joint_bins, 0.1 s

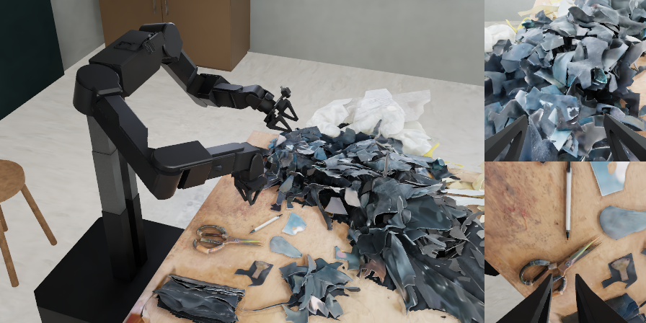R joints -72 31 95 -90 -74 -1 76, 446 -122 137, 1 1 -100, 86 -50 0, 24. L joints 11 -36 -20 113 29 29 -52, 470 281 191, 85 -1 -53, -1 -100 -1, 81. Camera 898 -1474 1257, -27 78 -56, 94 33 0

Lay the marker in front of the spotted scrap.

128 128 128 128 128 128 128 65 128 128 128 128 128 128 128 208
